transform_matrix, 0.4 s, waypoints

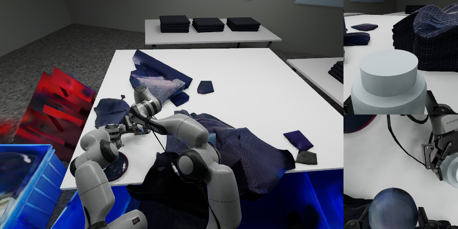R 629 227 209, 0 0 -100, 98 18 0, 66. L 776 287 56, 49 -83 -27, -86 -51 -1, 89. Camera -61 8 1096, 69 5 -72, 9 -100 2
right matrix: -0.177 0.984 0.000 0.629 0.984 0.177 0.000 0.227 0.000 0.000 -1.000 0.209; gripper: 0.066
left matrix: 0.132 -0.863 0.488 0.776 -0.236 -0.506 -0.830 0.287 0.963 -0.005 -0.271 0.056; gripper: 0.089

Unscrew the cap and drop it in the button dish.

right matrix: -0.172 0.985 0.000 0.623 0.985 0.172 0.002 0.238 0.002 0.000 -1.000 0.203; gripper: 0.027
left matrix: 0.137 -0.850 0.509 0.726 -0.226 -0.527 -0.819 0.380 0.965 -0.003 -0.264 0.087; gripper: 0.090
